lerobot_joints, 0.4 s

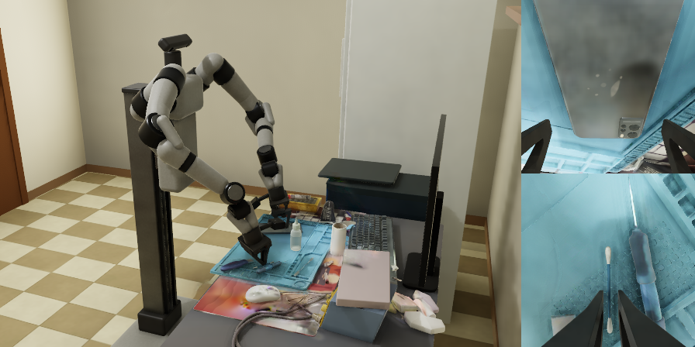R joints -41 59 -66 -86 34 26 -27, 421 -296 24, 21 26 -94, 78 -63 0, 11. L joints -38 23 -72 -98 -66 3 -77, 410 -23 42, 25 9 -96, -36 93 0, 89. Camera 900 -1663 843, -31 89 -34, 94 33 0
{"right_j1.pos": -40.9, "right_j2.pos": 59.1, "right_j3.pos": -65.5, "right_j4.pos": -86.1, "right_j5.pos": 33.8, "right_j6.pos": 26.0, "right_j7.pos": -26.9, "right_grip.pos": 13, "left_j1.pos": -37.6, "left_j2.pos": 23.3, "left_j3.pos": -72.1, "left_j4.pos": -97.6, "left_j5.pos": -66.3, "left_j6.pos": 2.9, "left_j7.pos": -76.5, "left_grip.pos": 99}

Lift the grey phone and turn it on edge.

{"right_j1.pos": -41.9, "right_j2.pos": 60.6, "right_j3.pos": -66.0, "right_j4.pos": -87.6, "right_j5.pos": 34.1, "right_j6.pos": 26.1, "right_j7.pos": -27.6, "right_grip.pos": 14, "left_j1.pos": -37.1, "left_j2.pos": 22.6, "left_j3.pos": -72.1, "left_j4.pos": -95.9, "left_j5.pos": -66.5, "left_j6.pos": 2.1, "left_j7.pos": -75.5, "left_grip.pos": 100}
